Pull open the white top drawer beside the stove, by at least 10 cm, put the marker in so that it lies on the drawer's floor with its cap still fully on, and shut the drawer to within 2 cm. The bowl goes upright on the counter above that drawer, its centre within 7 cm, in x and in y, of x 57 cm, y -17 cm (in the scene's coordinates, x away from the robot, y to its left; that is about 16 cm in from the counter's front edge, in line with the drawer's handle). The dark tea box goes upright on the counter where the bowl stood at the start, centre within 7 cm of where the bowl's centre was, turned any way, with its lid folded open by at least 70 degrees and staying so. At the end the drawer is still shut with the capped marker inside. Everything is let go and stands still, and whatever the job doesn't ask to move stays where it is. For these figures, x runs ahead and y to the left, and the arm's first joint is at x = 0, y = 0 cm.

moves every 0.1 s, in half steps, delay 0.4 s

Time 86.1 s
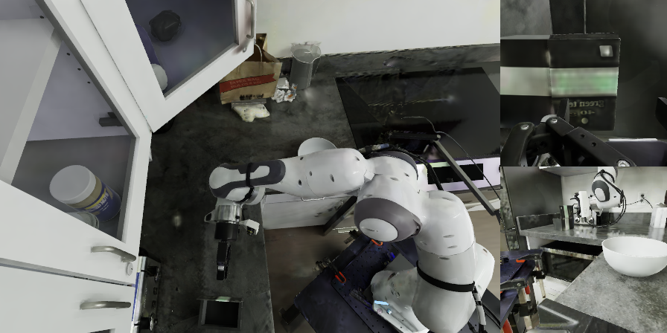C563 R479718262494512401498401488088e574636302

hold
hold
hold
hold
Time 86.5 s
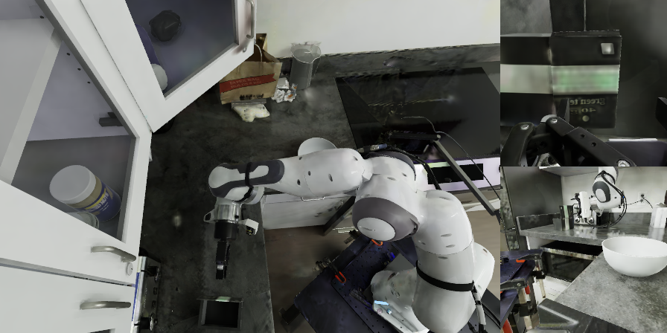C563 R479718263494512401499401488088e573637303

hold
hold
hold
hold
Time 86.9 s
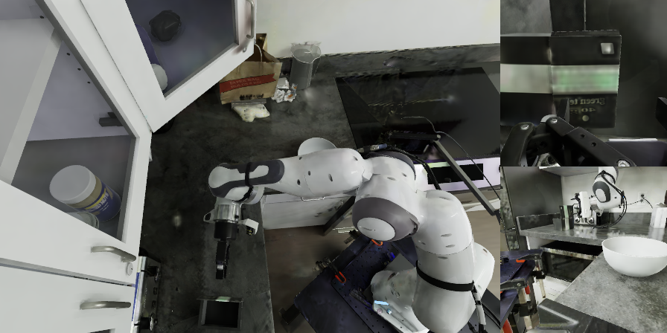C563 R479718263494512401499401488088e573637303

hold
hold
hold
hold
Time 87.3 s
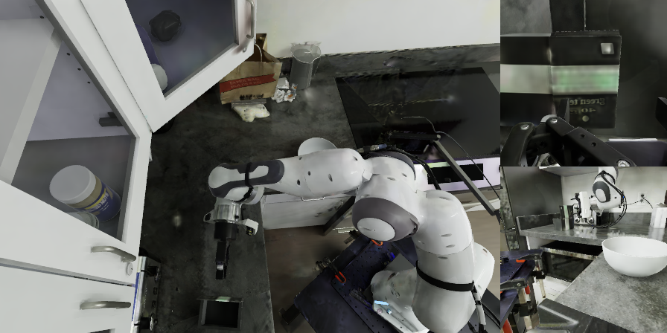C563 R479718263494512401499401488088e573637303

done
